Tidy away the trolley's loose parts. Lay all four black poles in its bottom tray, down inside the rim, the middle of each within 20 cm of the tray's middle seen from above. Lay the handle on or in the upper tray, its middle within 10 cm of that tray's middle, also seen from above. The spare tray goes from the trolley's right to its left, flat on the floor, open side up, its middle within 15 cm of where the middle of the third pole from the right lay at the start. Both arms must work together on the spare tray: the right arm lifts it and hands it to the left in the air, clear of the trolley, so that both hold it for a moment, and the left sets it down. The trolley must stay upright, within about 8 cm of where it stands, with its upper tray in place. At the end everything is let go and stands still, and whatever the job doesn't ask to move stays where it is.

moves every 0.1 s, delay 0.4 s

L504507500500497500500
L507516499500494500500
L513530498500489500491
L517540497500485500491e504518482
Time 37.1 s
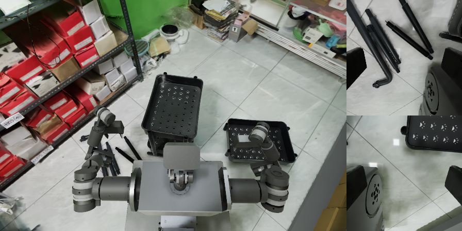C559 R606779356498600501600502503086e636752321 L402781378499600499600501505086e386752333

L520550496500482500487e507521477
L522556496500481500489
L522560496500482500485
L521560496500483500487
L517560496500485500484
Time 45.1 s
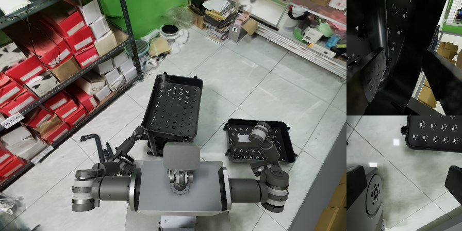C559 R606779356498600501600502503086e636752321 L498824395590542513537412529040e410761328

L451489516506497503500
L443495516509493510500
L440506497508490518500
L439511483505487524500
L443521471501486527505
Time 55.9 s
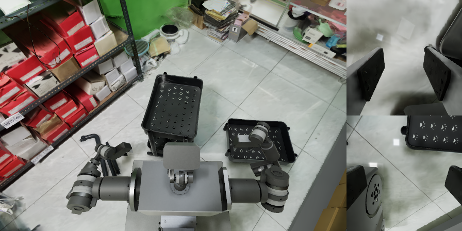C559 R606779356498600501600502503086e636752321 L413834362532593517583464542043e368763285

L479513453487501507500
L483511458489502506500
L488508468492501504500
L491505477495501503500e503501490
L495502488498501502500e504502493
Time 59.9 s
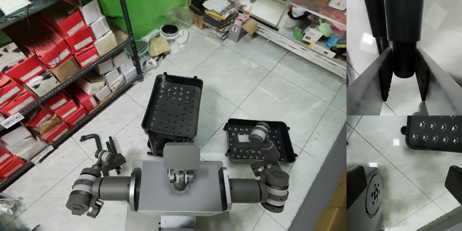C559 R606779356498600501600502503086e636752321 L406837352522597499588480542021e377766286

L533484561501501484490
L535484561502501484490
L537483558503500483490
L540481556504500482490
L545481549506499481490
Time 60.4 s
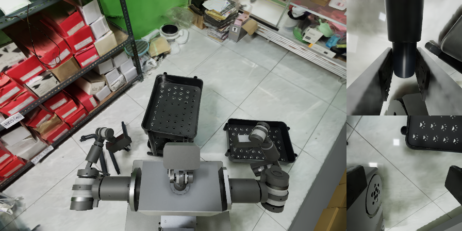C559 R606779356498600501600502503086e636752321 L422829384549587498581456538021e382760317

L551478545508497480490
L558477532511497479490
L562475523514496479490
L565481505515496481490
L567485492516496483490
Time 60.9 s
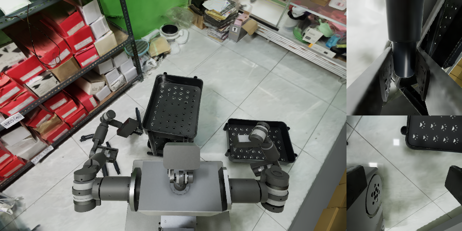C559 R606779356498600501600502503086e636752321 L444821408574567505562429533021e393751336

L566496482513497488490
L565504478510498492490
L557515481507499497490
L550525484502498502490
L536531490499497507490
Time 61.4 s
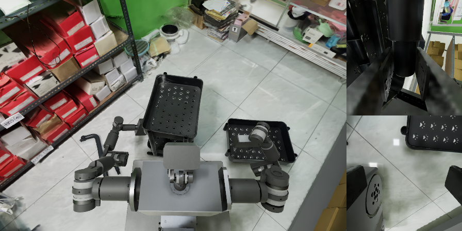C559 R606779356498600501600502503086e636752321 L482812409590533527532406510021e409760328

L524536493497498510490e508500500
L512534497496498510490e499497507
L504529500495498509490
L501525501496498508490
L499521501497498507490
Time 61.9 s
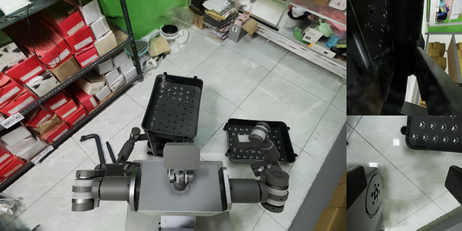C559 R606779356498600501600502503086e636752321 L502825403587539530539408509021e421764321

L498517501497499505490
L499514502497499504490e497490516
L499511503498499504490e497491515
L498510502498499504490
L499506501499500502519
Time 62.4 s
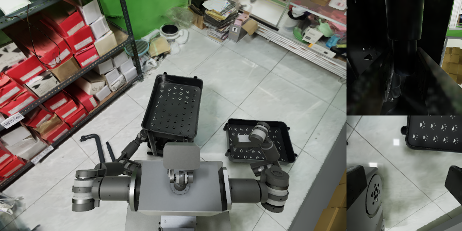C559 R606779356498600501600502503086e636752321 L503839403579554529551416518021e422761326

L500501501500500500519
L500499501500500500507
hold
hold
hold
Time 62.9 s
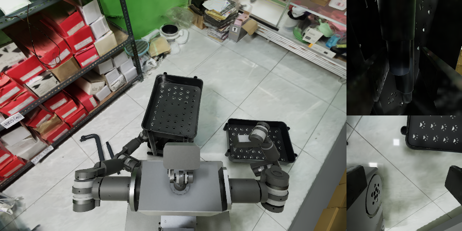C559 R606779356498600501600502503086e636752321 L502843404576558529555419520039e423758331

hold
hold
hold
hold
L500494494500502498500
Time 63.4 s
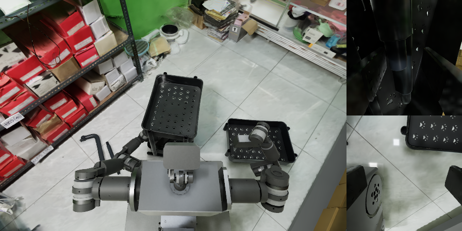C559 R606779356498600501600502503086e636752321 L502843404576558529555419520039e422758331

L500487488500505497500
L499481482499509495500
L499478477499511494500e480507495
L496472475499513492500
L494469472498515491500
L487464477498515491500
L481461480497517490500
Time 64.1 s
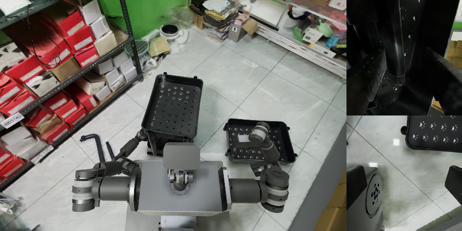C559 R606779356498600501600502503086e636752321 L502834397583553519551415514039e417761328

L471470496498513493500
L463477511499508496500
L449487516501502503500
L440491520503497508500e460508487
L433503505504494515500
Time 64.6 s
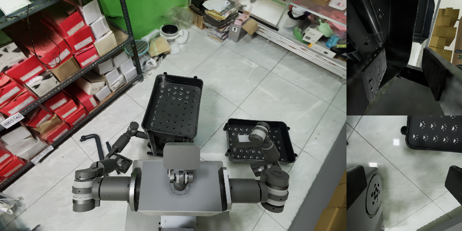C559 R606779356498600501600502503086e636752321 L491816386592538490539408505039e404758332

L431506496503491519500
L431510484503490521500
L432517478500490523500
L436519477499491523506
L437520477499490522506e474501464
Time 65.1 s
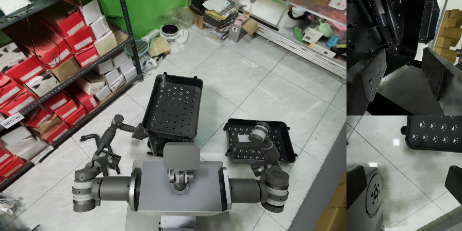C559 R606779356498600501600502503086e636752321 L458814391581558501558419506039e386756326

L439524474497490521500e481501466
L440526472496491521500
L443527470495491521500
L445529468494491521500
L450528468494491519500
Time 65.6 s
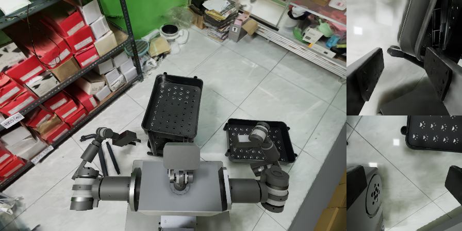C559 R606779356498600501600502503086e636752321 L427823381553584512582446520045e369759307

L454527469494491517500
L461524471493492515500
L466521474494493513500
L475516482496495510500e506506492
L483512486496497507500e507506495
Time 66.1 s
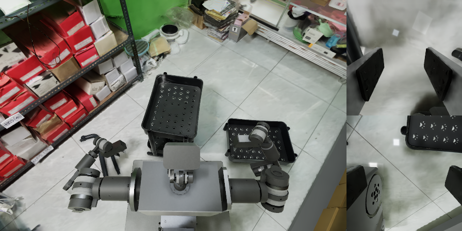C559 R606779356498600501600502503086e636752321 L398838365517598508590481540045e363759295

L492506493498498503500
L498501498
hold
hold
hold
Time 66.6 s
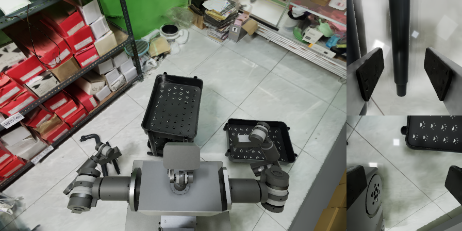C559 R606779356498600501600502503086e636752321 L386846355500600501587500549045e365761291

L500507500
L500514500
L500518500
L500521500500501500500
L500519500
L501515501
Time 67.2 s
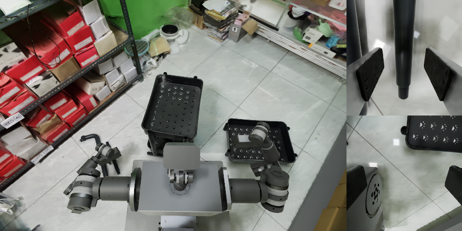C559 R606779356498600501600502503086e636752321 L385848355500600501587500549045e365761291

L500508500
hold
hold
hold
L500500500500500500468
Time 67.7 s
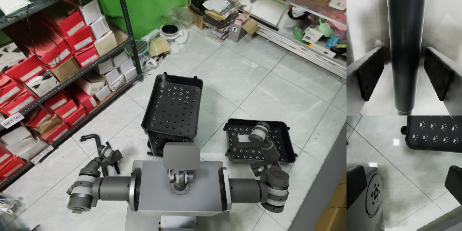C559 R606779356498600501600502503086e636752321 L386857355500600501587500549045e368763291

L500500500500500500468
L500500500500500500486
L500500500500500500486
L500500500500500500486
L501491502
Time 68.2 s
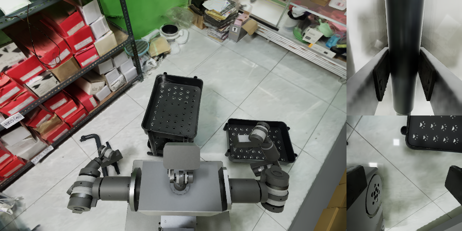C559 R606779356498600501600502503086e636752321 L386857355500600501587500549027e367763291

L501483505
L504475511501501497490
L508469516501501495490
L519465526502502491490
L529462535504503487490
L538464542505502484490
L544468544505503483490
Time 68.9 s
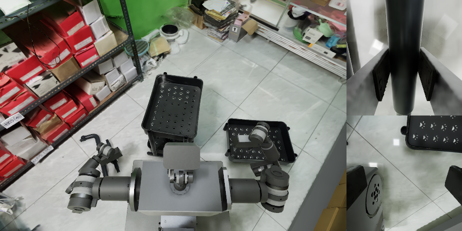C559 R606779356498600501600502503086e636752321 L388847359504600501588496548027e366761295

L548471545506503481490
L549474545506502480490
L552476543506502480490
L555477542506502479490
L557479538506501478490
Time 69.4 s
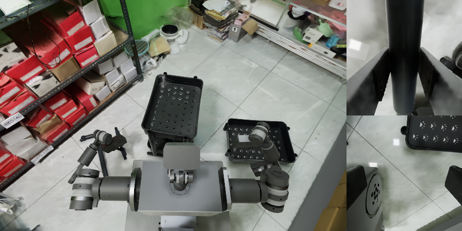C559 R606779356498600501600502503086e636752321 L409829380533594509585466540027e369759308

L559480535506501478490
L561482530507501479490
L565483526508500479490e538506514
L567487518508499480490e541509507
L569491511508499481490
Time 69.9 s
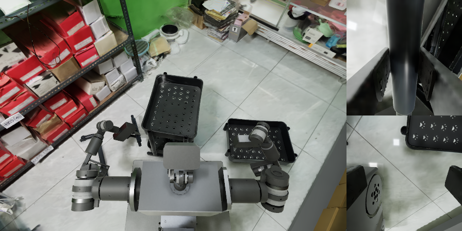C559 R606779356498600501600502503086e636752321 L442817403570569517563428530027e384759321

L570498504508498484490
L570502499508498487490
L563512493506498493490
L556518490504497498490
L540527487501498504490
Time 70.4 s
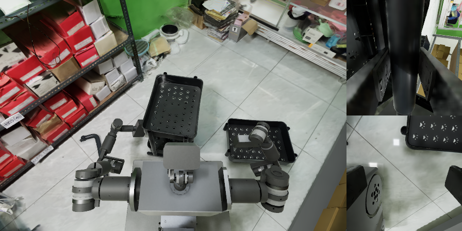C559 R606779356498600501600502503086e636752321 L475812410588540526536409518027e401762325

L526533485497499509490
L513532488496500510490
L504527491496500510490e496500503
L499522493496500509490e491500504
L496519494497501507490
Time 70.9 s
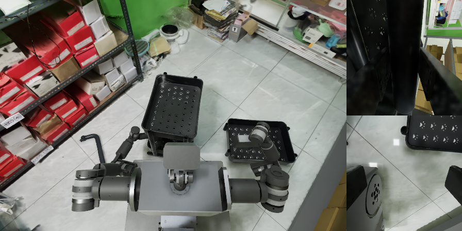C559 R606779356498600501600502503086e636752321 L501824405586539532536408514027e416764323

L496515496497501505490
L497512497498500505490
L499505499499500503514
L500501499499500500513e496499503
hold
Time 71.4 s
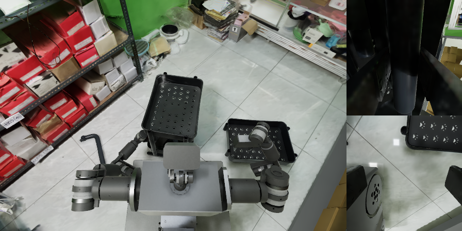C559 R606779356498600501600502503086e636752321 L501836400579554527550416521027e416764323

hold
hold
hold
hold
hold
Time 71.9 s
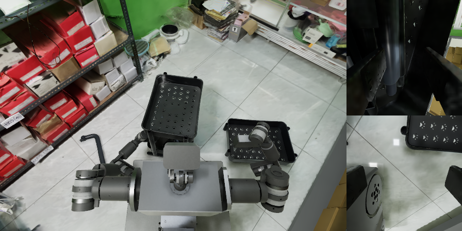C559 R606779356498600501600502503086e636752321 L501837400579555527551417521040e416764324

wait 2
L495493501500503499500
L491485501500505497500
L487478503500507495500
L483473503499509495500
L478467504498510494500
L474464503498511493500
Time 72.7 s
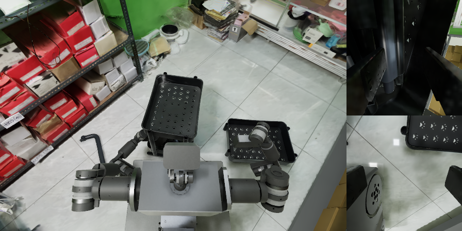C559 R606779356498600501600502503086e636752321 L499834400581554523550416520040e414762327

L466465503498511494500
L459468501498511496500
L456484498500504502500
L473496498501500504500
L467505492502499507500
